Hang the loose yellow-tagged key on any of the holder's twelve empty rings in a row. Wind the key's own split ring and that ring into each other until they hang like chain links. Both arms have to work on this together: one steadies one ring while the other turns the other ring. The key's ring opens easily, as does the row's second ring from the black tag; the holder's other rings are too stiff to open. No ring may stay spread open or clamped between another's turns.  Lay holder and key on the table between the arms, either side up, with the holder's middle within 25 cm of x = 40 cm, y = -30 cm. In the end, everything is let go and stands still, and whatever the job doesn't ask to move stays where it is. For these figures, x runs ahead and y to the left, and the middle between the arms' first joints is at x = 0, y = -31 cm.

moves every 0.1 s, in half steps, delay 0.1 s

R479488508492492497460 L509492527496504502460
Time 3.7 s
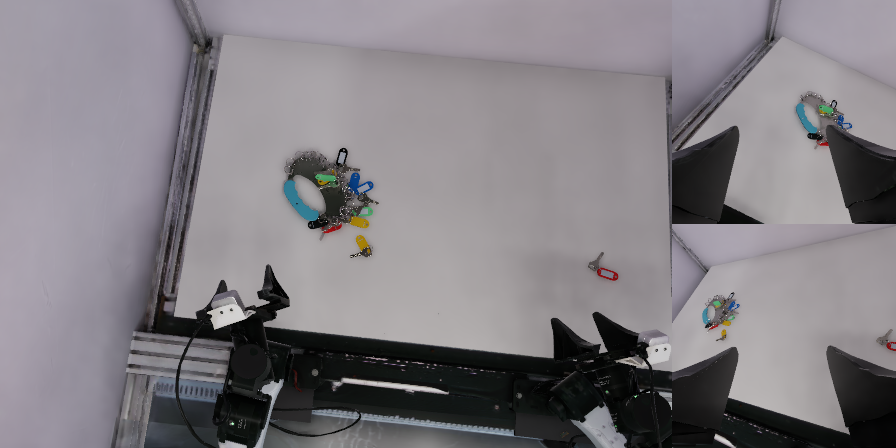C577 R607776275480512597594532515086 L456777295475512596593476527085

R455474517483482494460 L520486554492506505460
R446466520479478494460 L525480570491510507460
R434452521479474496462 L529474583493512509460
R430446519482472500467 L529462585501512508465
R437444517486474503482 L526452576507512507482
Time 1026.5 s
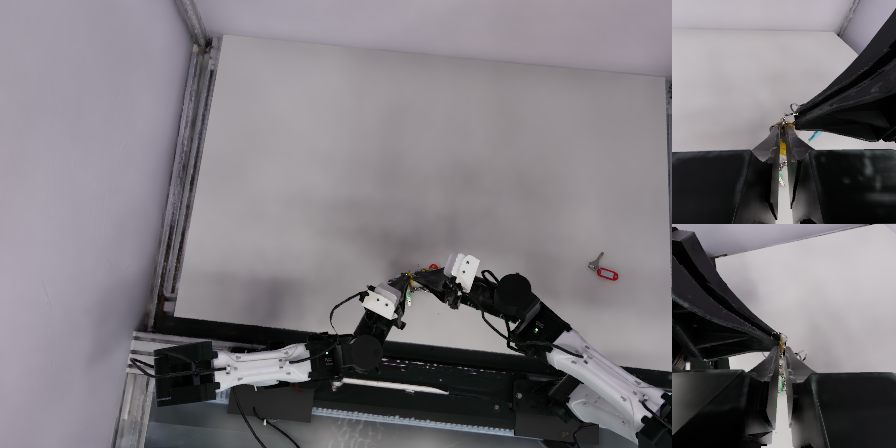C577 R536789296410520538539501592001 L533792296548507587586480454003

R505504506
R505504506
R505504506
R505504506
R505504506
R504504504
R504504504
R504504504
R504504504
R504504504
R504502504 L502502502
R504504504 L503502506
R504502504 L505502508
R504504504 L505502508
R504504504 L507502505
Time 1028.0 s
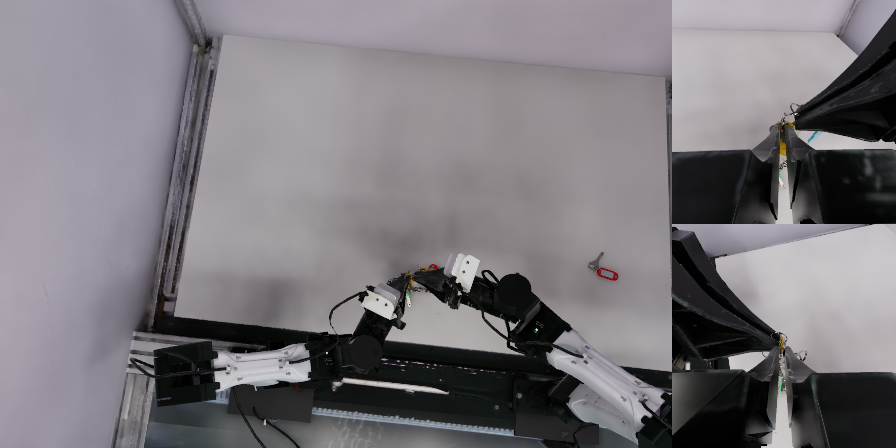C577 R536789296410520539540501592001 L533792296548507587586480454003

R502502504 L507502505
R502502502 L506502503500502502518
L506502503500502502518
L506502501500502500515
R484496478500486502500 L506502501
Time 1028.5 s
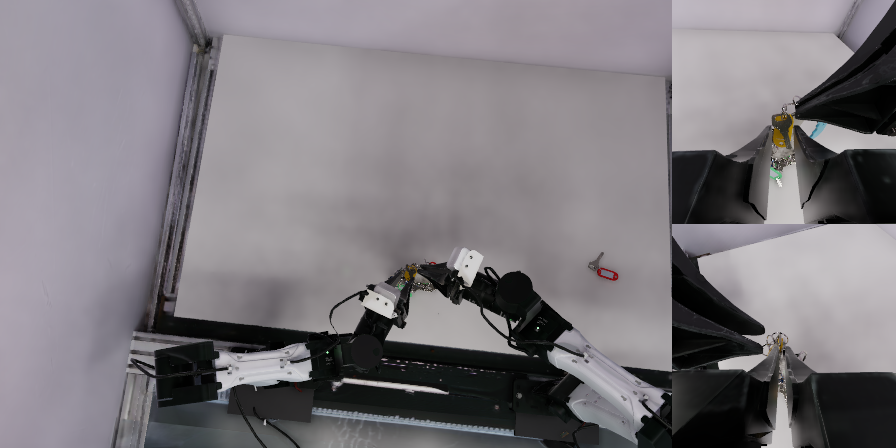C577 R539790301415522547548500588001 L533792296548507587586479454019

R474492466500478504500 L506500501
R476490466501478506500 L504500500
R477490468501480506500
R479490472501482506500 L504498498
R484490480500486504500
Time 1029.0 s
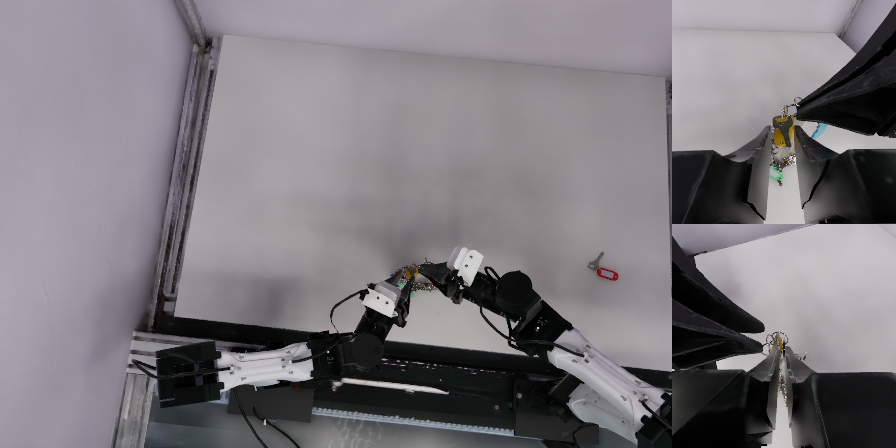C577 R538790299413523544545500589001 L533792297548507587586479454019

R491490489500492504500 L497498492
R496490496 L492498485
R498490502 L490498479
R498492504 L485500473
R498492504 L479508476
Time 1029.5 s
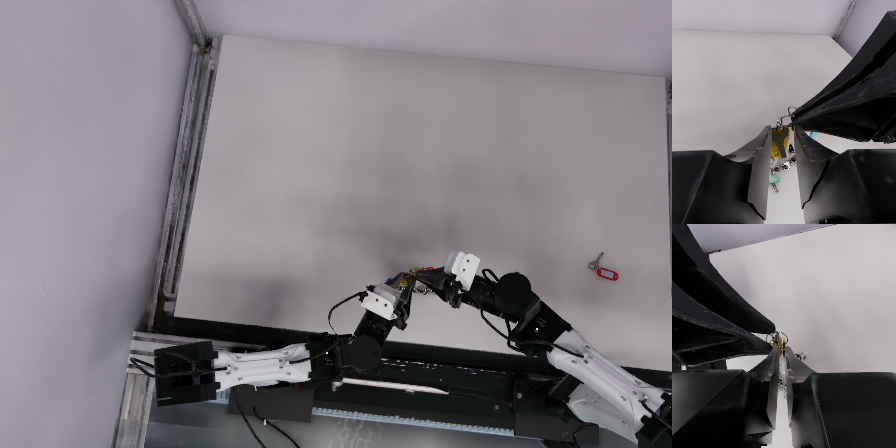C577 R537790297411522540541501591001 L534790295550505587585477452019

R500492504 L475514476499496508500
R500494504 L468516483499502510500
R500494504 L465516490499510510500
R500494504 L469518495499508508500
R500496504 L477518494499514510500
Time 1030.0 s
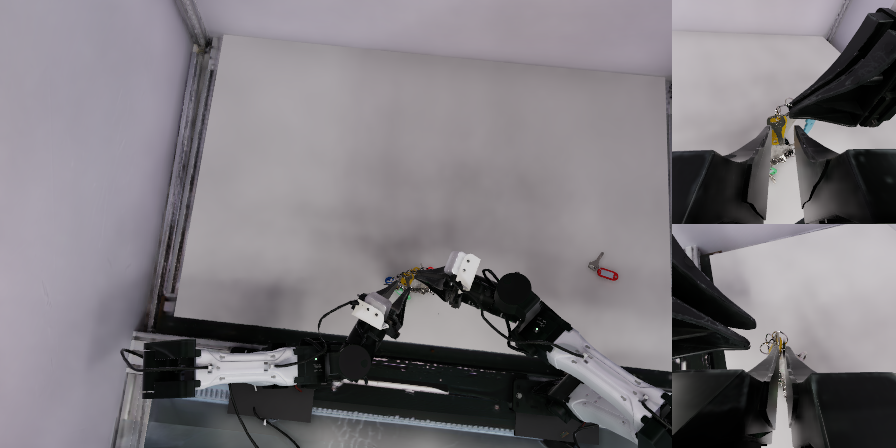C577 R537790297411521540541501591001 L529788291553503585583475450019

R500496504 L485524493499516512500
R500496504 L485530491500520516500
R500496504 L483526490499520514500
R500496504 L485522490501522514500
R500496502 L487524489501522514500
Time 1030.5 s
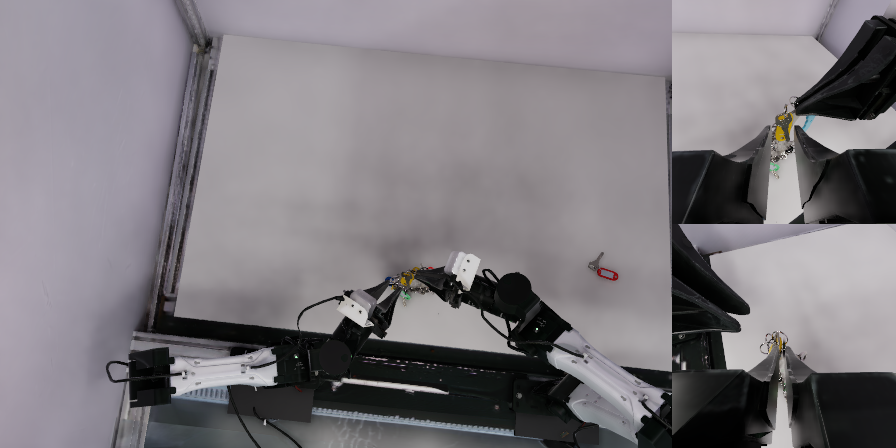C577 R537790297411521540541500591001 L526787291559502581578473443019

R500496502 L493532491500518518500
R500496502 L499532490500514516500
R500496502 L503530490500510516500
R500496500 L501526492499506512500
R500496500 L500522496499502510500
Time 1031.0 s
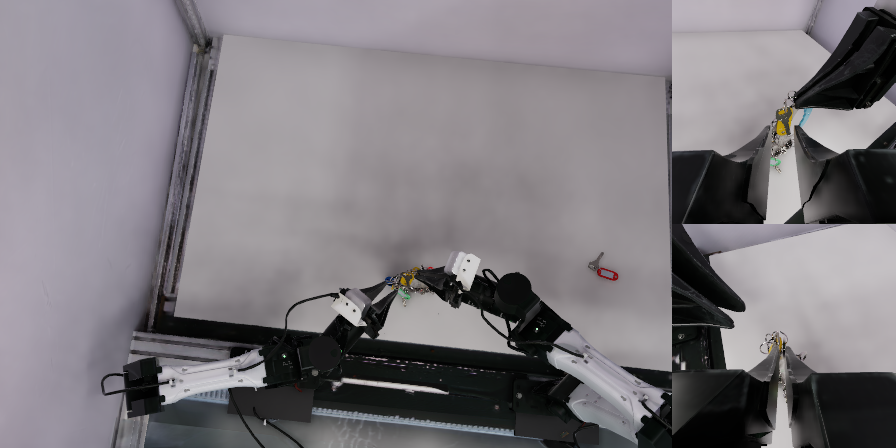C577 R537790297411521540542500591001 L525788289565504576574476437019

L498518498501502510500
L498516498501500508500
L500512498
R500496500 L500506498
R500496500 L498500500
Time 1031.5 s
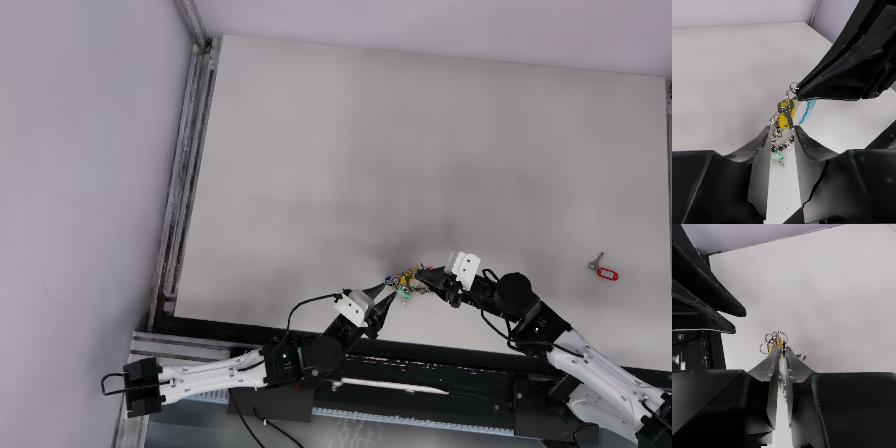C577 R537790297411521541542500591001 L525790289566506575575479437019

hold
R500496500
hold
hold
hold
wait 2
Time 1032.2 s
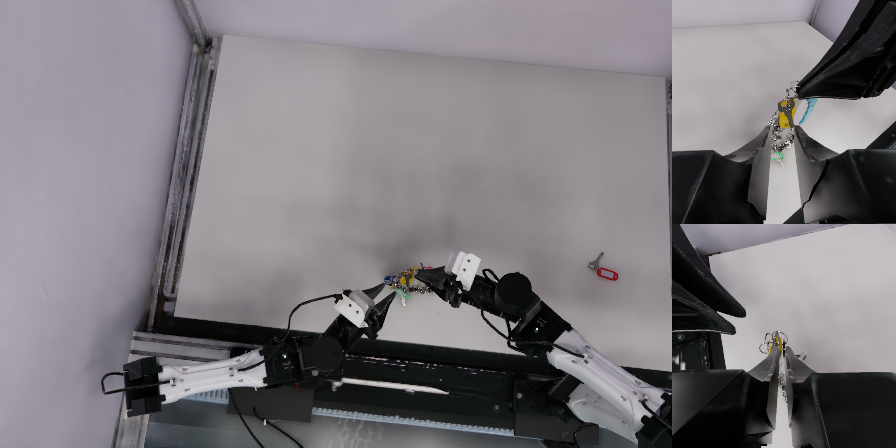C577 R537789297411521541542500591001 L524791289565507576575479437019

hold
hold
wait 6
R500500500 L500498500
R500498500 L498498500
R500494502 L492496503498500500500
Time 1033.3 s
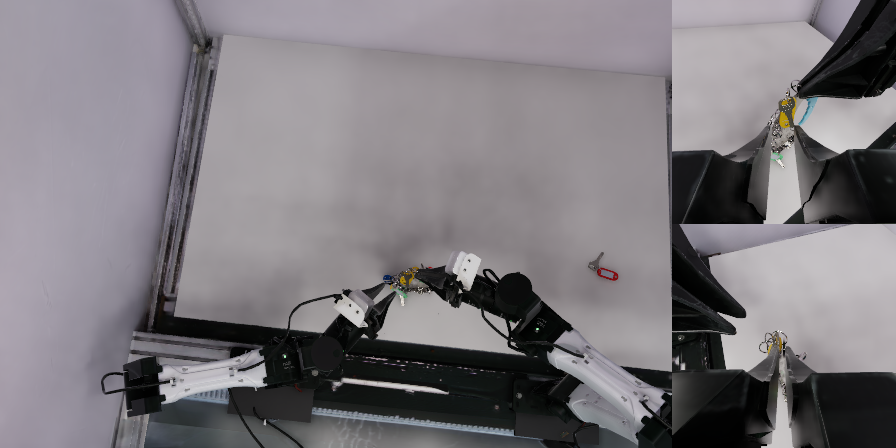C577 R537789297411521541542500591001 L524791289565507576575479437019

R500492502500502498500 L486496503496498502500
R500488504498504496500 L480496504497496506500
R501488506495506494500 L477496506495496507500
R499486508495506492500 L469488511493494507500
R499486510493506491500 L463478514493492507500
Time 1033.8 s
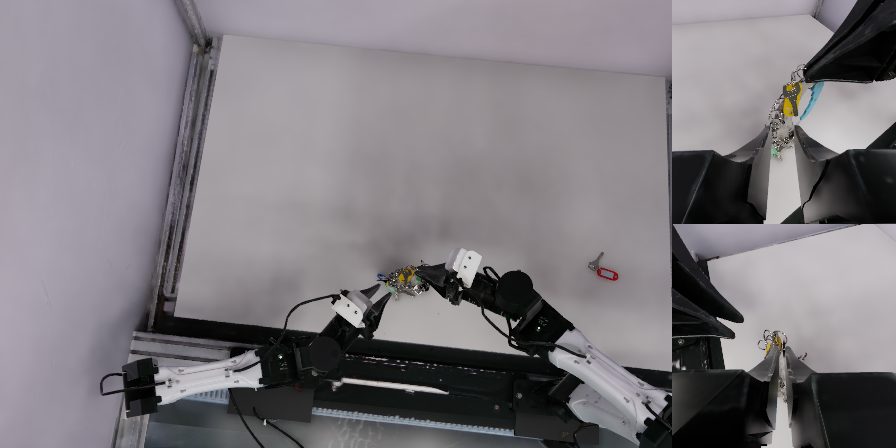C577 R536785299412521543544500590001 L521792290563511577577483439019

R499488514493508489500 L457476514491492507500
R500492520491508487500 L455480513491492509500
R499500526490508485500 L447486516489492511500
R497510532488510483500 L445488514487494511500
R498518542486510481500 L441488516487494513500
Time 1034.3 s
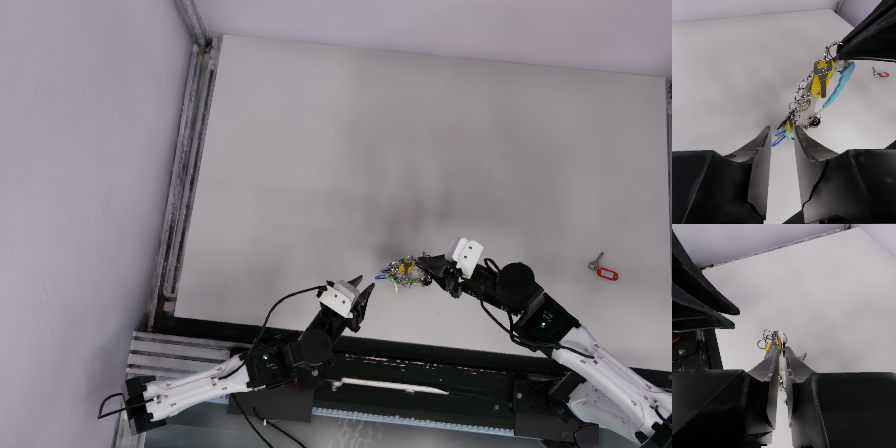C577 R535778302414523546547500588001 L513790294557516581582485445019

R499520548486512481500 L439488516487496513500
R500520560486512481500 L439488516488498515500
R503520570488514481500 L437488517488500515500
R502522576488512481500 L441486516488504515500
R502526578488512481500 L447484514490506515500
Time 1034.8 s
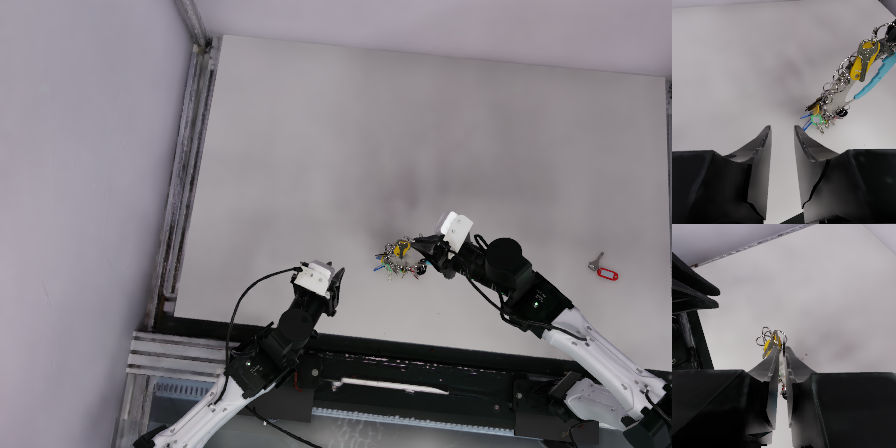C577 R533775313420532551554501584001 L495789302542528586591489460019

R501530582488510481500 L453484515490512515500
R501532582490510481500 L461484516490514515500
R501536582490510481500 L462482518491516513500
R503538582492508483500 L468478519493516513500
R502538580492508483500 L470476519497516510500
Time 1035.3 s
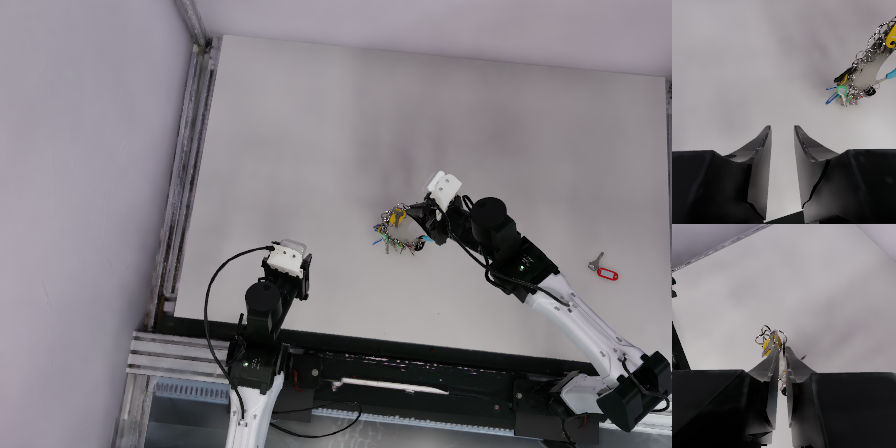C577 R531775329426539555560502580001 L481789308532539586594493467019

R504538574492506485500 L474474521499516510500
R506536554492504485500 L485474514501516506500
R507538544493502487500 L489474511503514506500
R508538535493502487500 L493474511504512504500
R508536535495502488500 L489472511504508504500
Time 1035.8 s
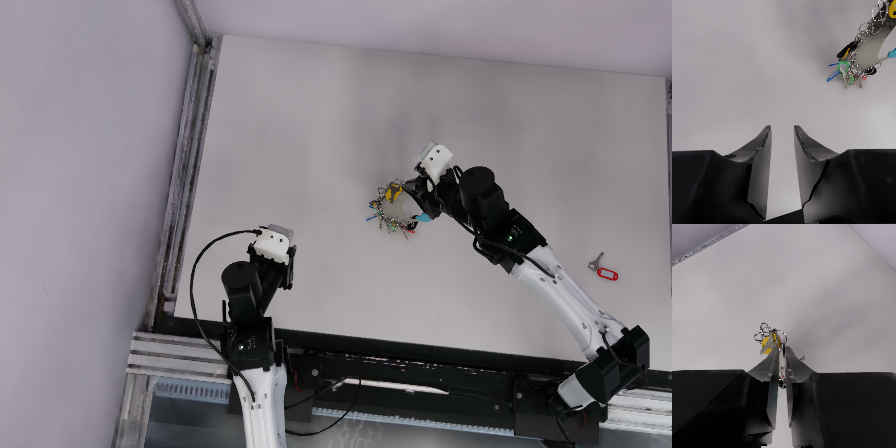C577 R530776339430543556563502578001 L475789311532544584594496466019

R507536529495502488500 L493474511504506504500
R509536527495500488500 L493474509504506504500
R509534525495500488500 L495476507504506502500
R509534527495500490500 L491474509504504502500
R509534525495500490500 L491476509
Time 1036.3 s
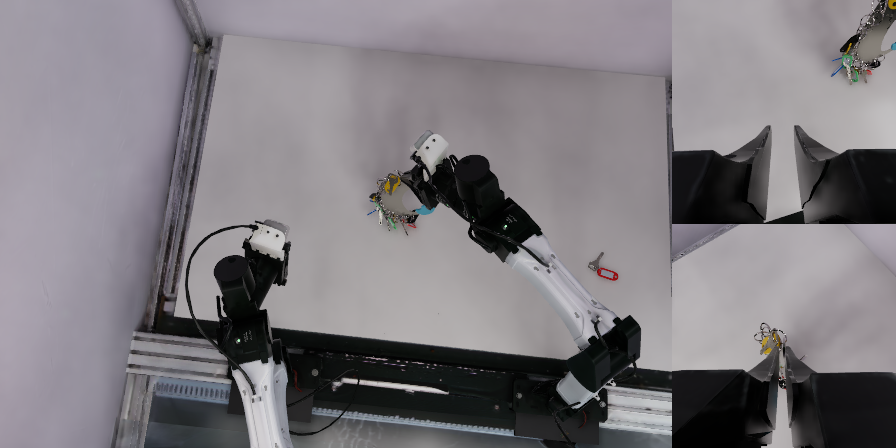C577 R530777344431545557564501577001 L472788313531545583594499465019

R508534523495500490500 L495476509502504502500
R506534521495500490500 L495476507
R508532515495500490500 L498474504
R509532511497500492500 L500476504
R511530509497500492500 L504478502504504500500
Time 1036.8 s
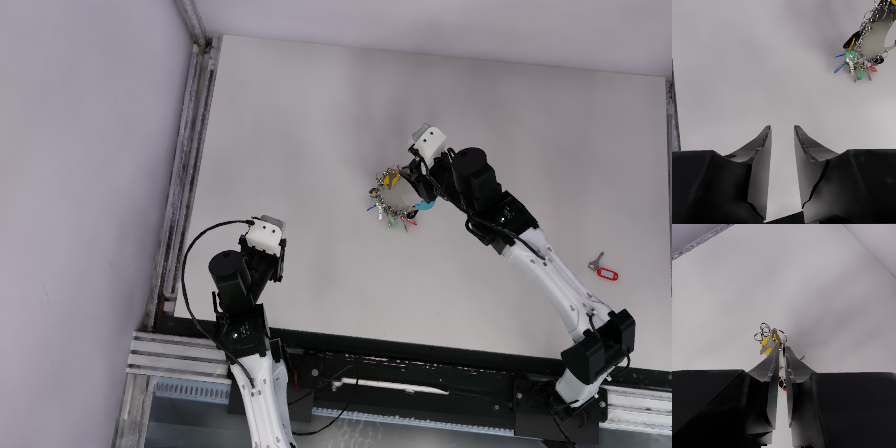C577 R529778346432546557565501576001 L471788314531546583594499466019

R511530509497498492500 L504478502504504498500
R511530509497498492500 L504478502504504498500
R511530509497498492500 L504478502504504498500
R509530507497498492500 L504480502
R504526502495498494500 L502488500
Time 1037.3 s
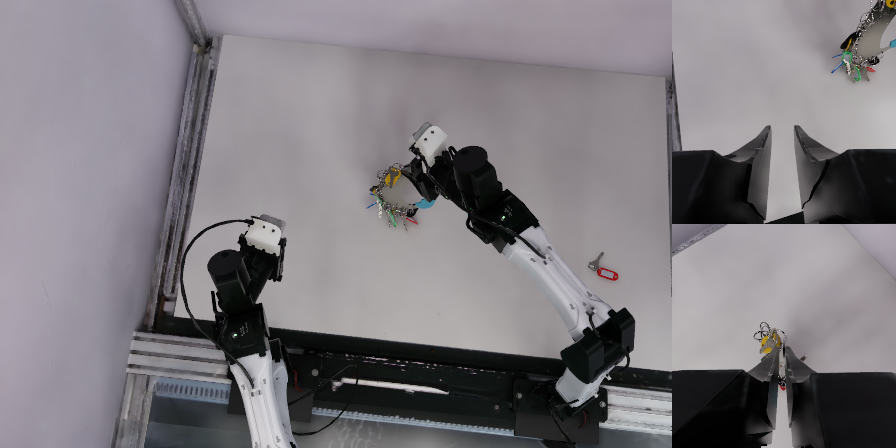C577 R530779348433547558565500576001 L471786314532545583594499465019

R500518496 L502496500
R499510494
R497504494
R497502494
R498502496
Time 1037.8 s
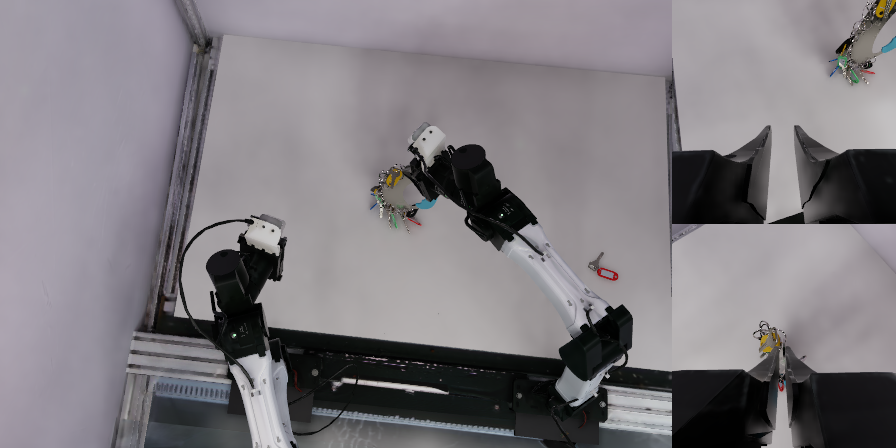C577 R531782348434549557565499576001 L471785314533545583593499464019

R498500496
R498500496
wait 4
R500492500
R500484502
R499470510500502500500
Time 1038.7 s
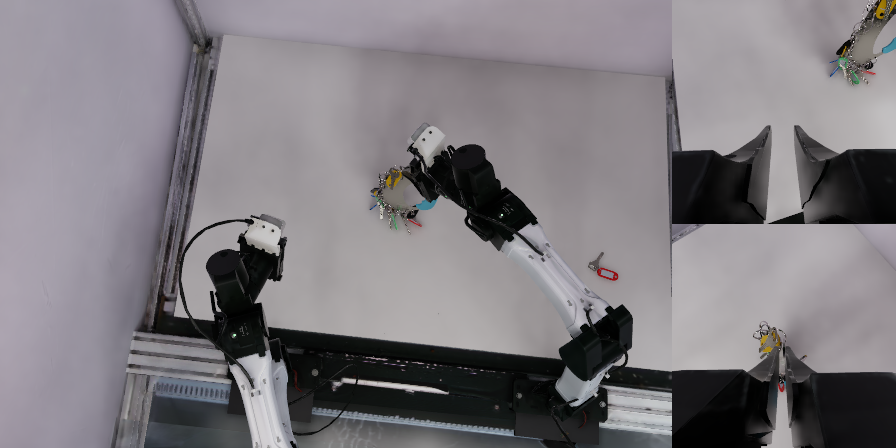C577 R531782347433550556564500577001 L471785314533545583593499464019

R496456519500504500500
R494450537
R497454549500506500500
R500470560498508498500
R505484566496508496500
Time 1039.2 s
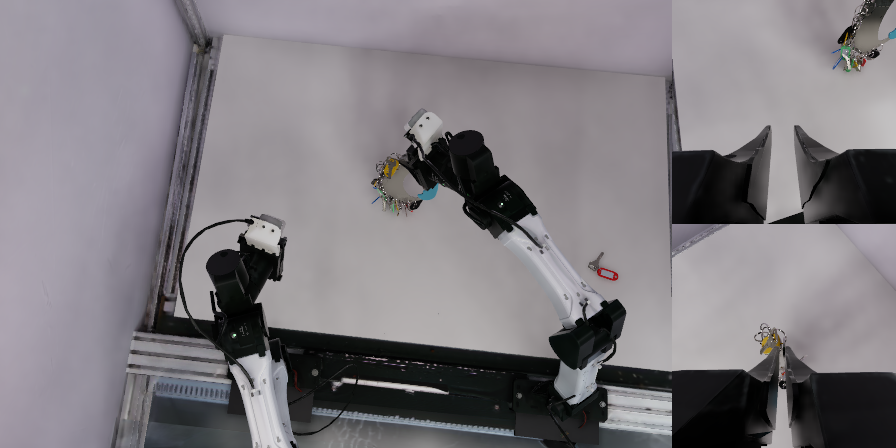C577 R528774354434549557565500576001 L471785314533545583593499464019

R505500566496508496500
R505510564495508494500
R504520558495508494500
R506524556495508494500
R513534543493508495500
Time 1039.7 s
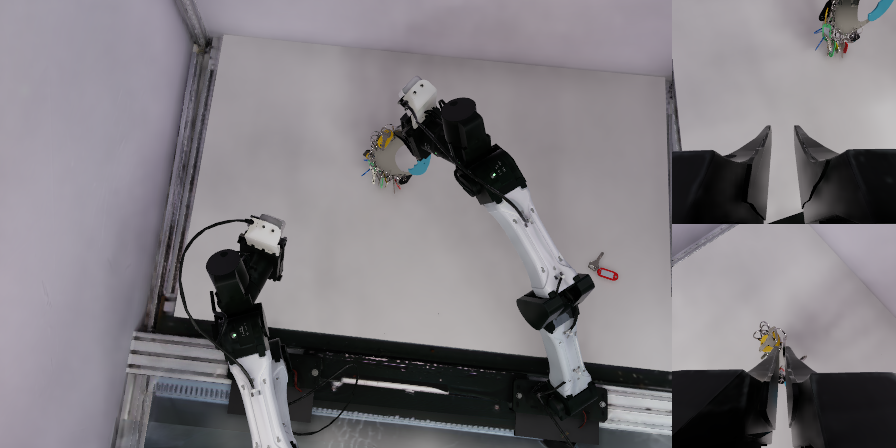C577 R526774368435548559568500574001 L471785314533545583593499464019

R517544530495508494500
R518528518496508496500
R513506511500506498500
R509490507504506500500
R509486507504504500500
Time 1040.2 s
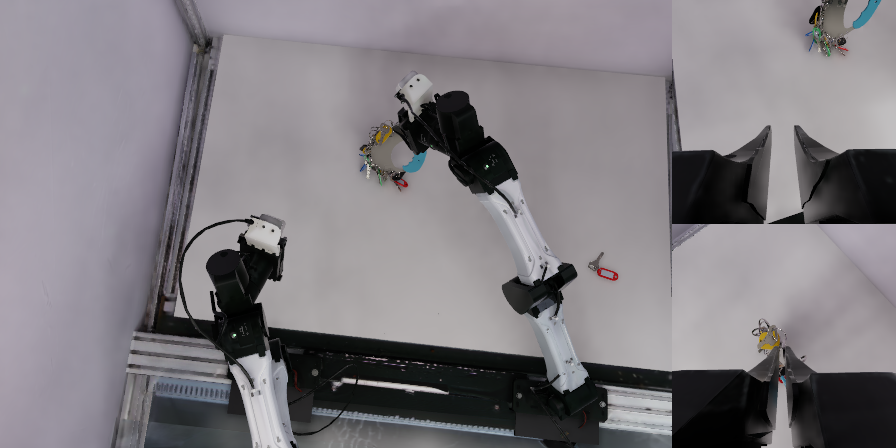C577 R527782371438552558569501573001 L471785314533545583593499464019

R511486507504504500500
R509486507504504500500
R509486507504504500500
R509490507
R507494507
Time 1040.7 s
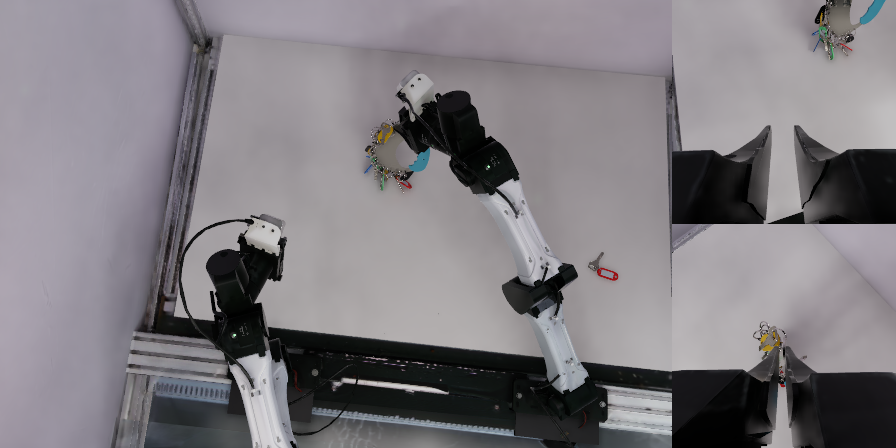C577 R528780371438551559569501572001 L471785314533545583593499464019

R505498506
hold
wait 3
R499496490
R502494482
R507496467500502500500
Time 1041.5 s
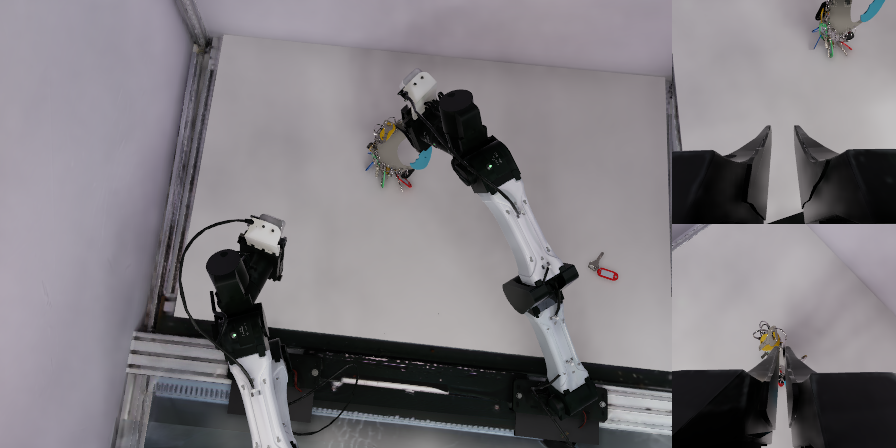C577 R528780372439551560570500571001 L471785314533545583593499464019

R509496453
R512480440504504502500
R503436455519504512500
R494446464519506512500
R496476460513506511500
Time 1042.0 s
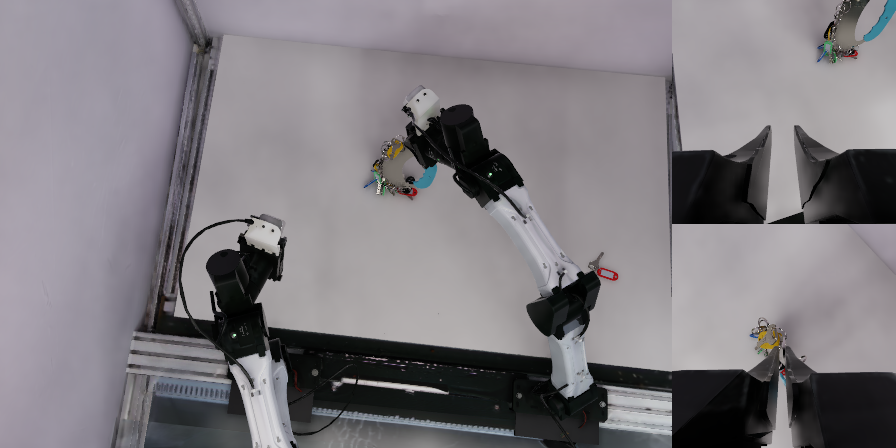C577 R533787365443558558572500570001 L471785314533545583593499464019

R494500462507506509500
R494516462505506508500
R496520462505504506500
R498524460505504506500
R501532454500506504500
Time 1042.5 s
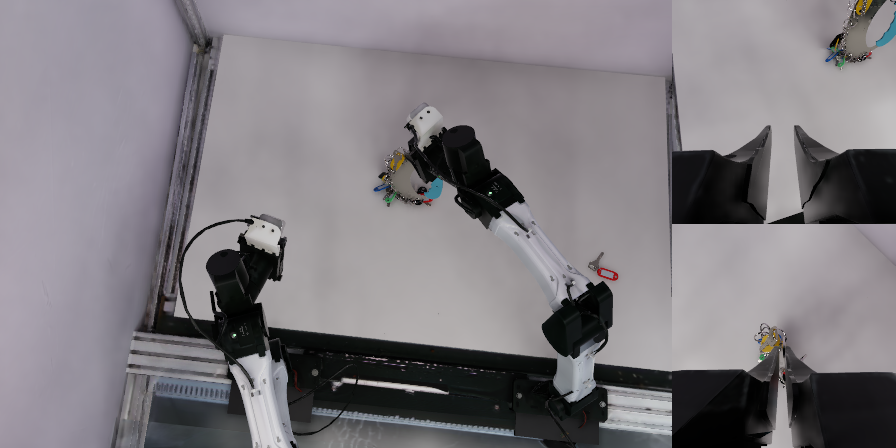C577 R534791359444555562573499568001 L471785314533545583593499464019

R503536451498506502500
R506548443494506499500
R508562437490506497500
R511574431485506495500
R514586424481506492500
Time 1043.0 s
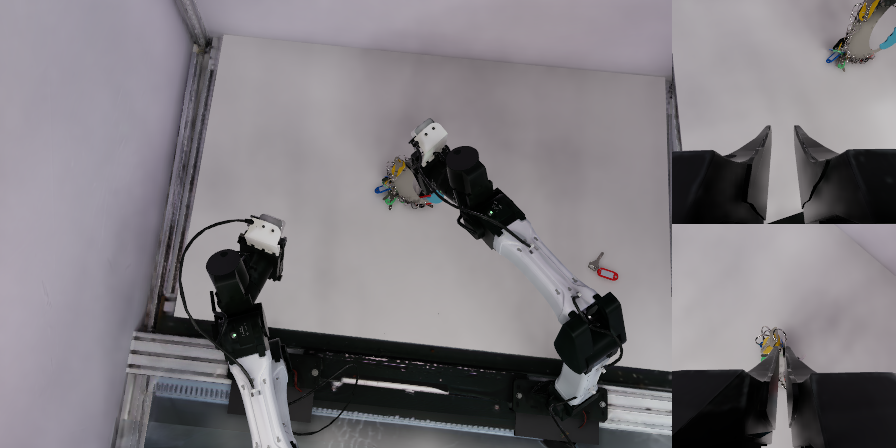C577 R534791355444546568576496565001 L471785314533545583593499464019

R518598418477506490500
R519608414472506487500
R523618407468506485500
R520620420466504483500
R523628415464504482500
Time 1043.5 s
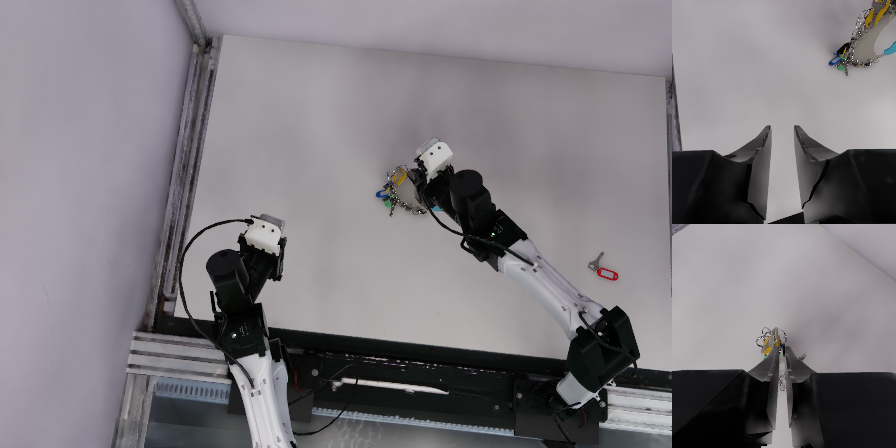C577 R535791349444540572578495563001 L471785314533545583593499464019

R524628425462504482500
R525628429460502480500
R523628435458502478500
R522628437458500478500
R522628437458500478500
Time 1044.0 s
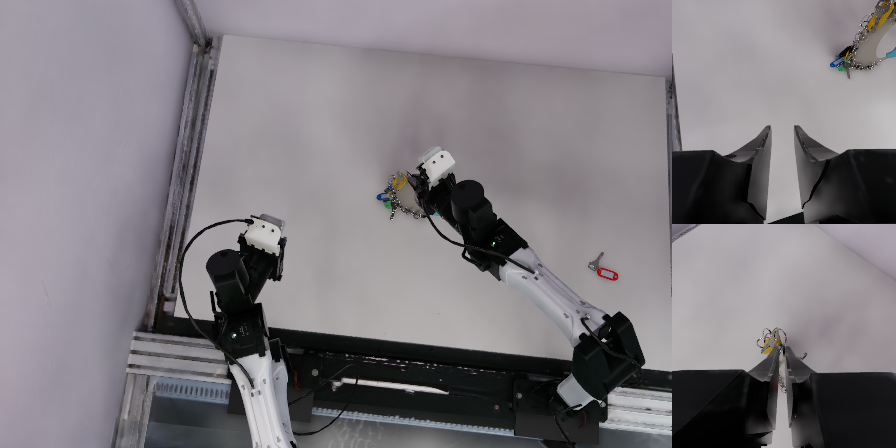C577 R535791347444538574579496561001 L471785314533545583593499464019

R522628437458500478500
R526636425459500476500
R529634427459500476500
R531632430459500474500
R537640430457502472500
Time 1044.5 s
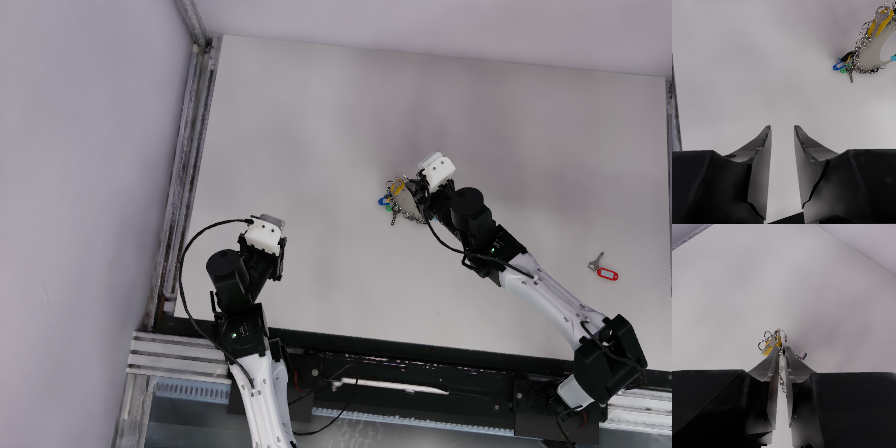C577 R534793343443537573578499562001 L471785314533545583593499464019

R538630440461504472500
R534608438469504477500
R531606430472504479500
R534618418470504479500
R535628414468504479500
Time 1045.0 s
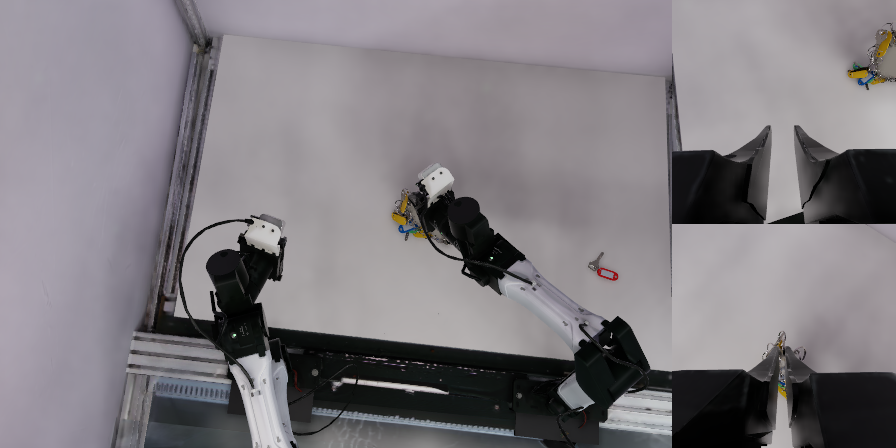C577 R536798338446541573580498560001 L471785314533545583593499464019

R533628426465504477500
R534628436463502476500
R537642434459502472500
R537642434459502472500
R535642434459502472500
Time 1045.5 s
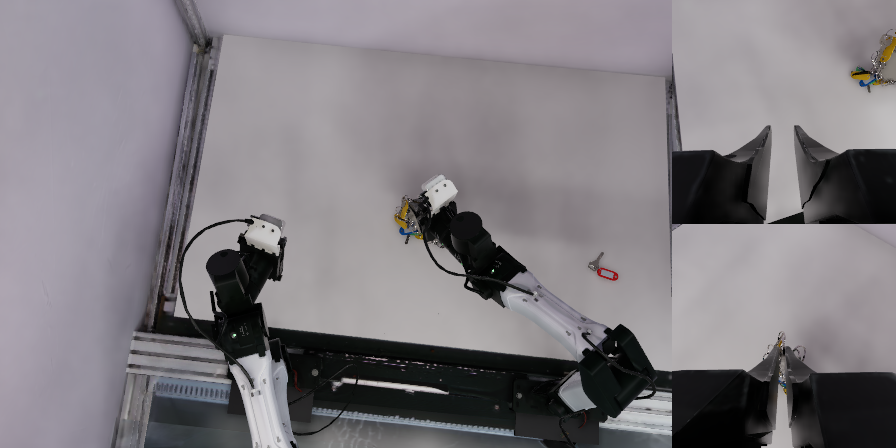C577 R537798335446536576581498558001 L471785314533545583593499464019

R536642436457500470500
R536644438455500469500
R536644438455500469500
R536644438455498469500
R536644438455498469500
R536644438455498469500
R536644438455498469500
R536644438455498469500
R536644438455498469500
R536644438455498469500
R536644438455498469500
R500500500500500500500
hold
R502506498
R502508498
R499506492496502496500
R495504488494502497500
R492502483494504497500
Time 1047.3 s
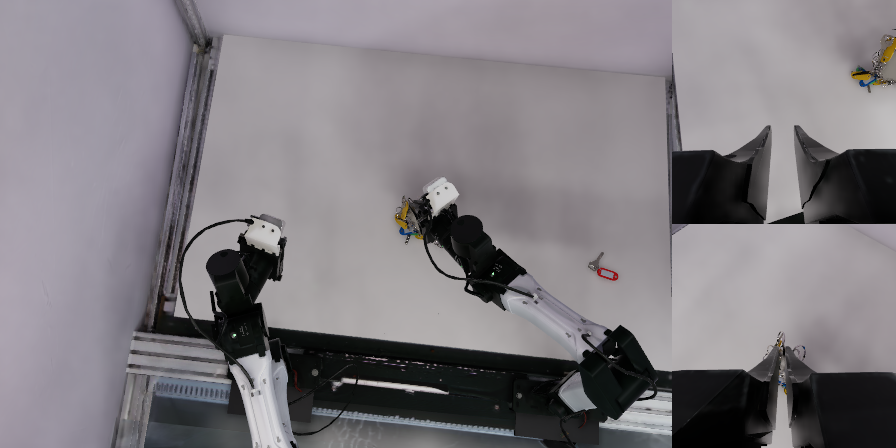C577 R537798335447536577582498557001 L471785314533545583593499464019

R492502481492504497500
R492498481492504497500
R492496479490506497500
R492494479490506497500
R494492481492506497500
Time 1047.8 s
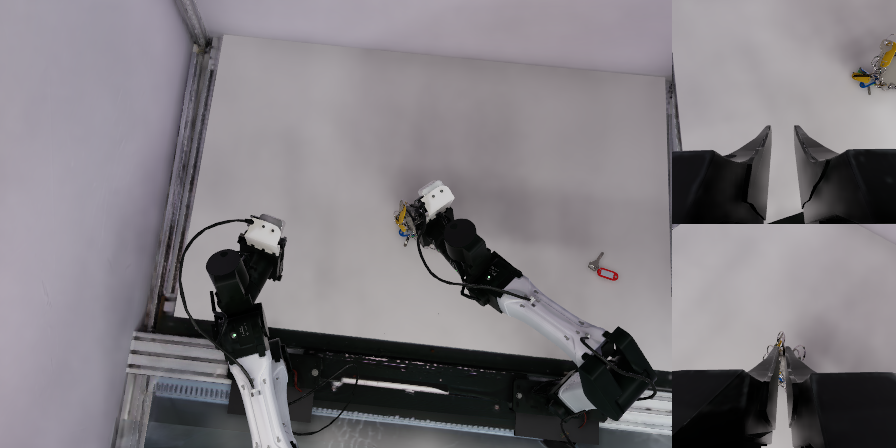C577 R535798332449539577583498556001 L471785314533545583593499464019

R494490481492506497500
R496488482494506499500
R494484481494506499500
R494484484496506498500
R494482483496506498500
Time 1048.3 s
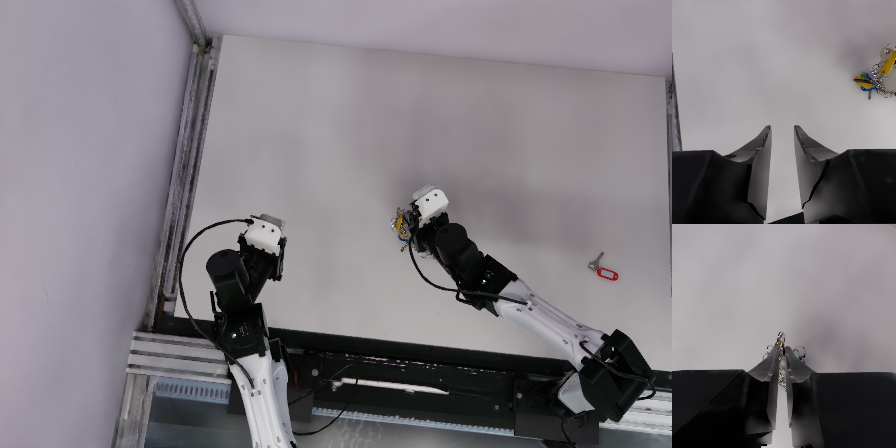C577 R533799330452542577584499554001 L471785314533545583593499464019

R494482484496506498500
R494482483496508498500
R495480486498506500500
R495480488498508500500
R495480488498508500500
